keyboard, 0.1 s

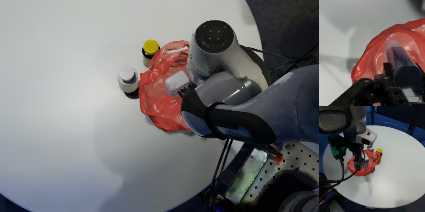R 105 1082 318, 1 100 -1, -83 1 -56, 30. Camera 1184, 0 97 25, 100 0 0

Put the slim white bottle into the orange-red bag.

> x30
